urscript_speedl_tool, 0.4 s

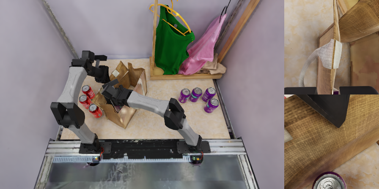R -180 809 426, -33 73 59, 86 -2 51, 74. L -226 730 504, 52 80 30, 83 -39 -40, 3. Camera 942, -3 86 50, 100 3 0

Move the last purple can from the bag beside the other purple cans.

speedl(in_tool([-0.035, -0.005, 0.052, 0.01, 0.02, 0.03]), a=5) # right
rq_move(0) # right
speedl(in_tool([-0.001, 0.000, 0.000, 0.00, 0.00, 0.00]), a=5) # left
rq_move(255) # left
